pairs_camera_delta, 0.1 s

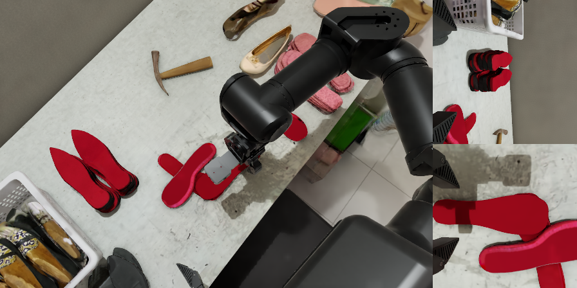R 72 39 892, 0 25 97, -63 -75 19, 72. L -147 318 758, -58 -66 48, 79 -59 14, 108. Camera 958, 0 -25 -97

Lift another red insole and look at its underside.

R: position x=-4 y=+5 z=-1 rotation rx=-0.2 ry=+0.4 rz=+1.5 grip=+1
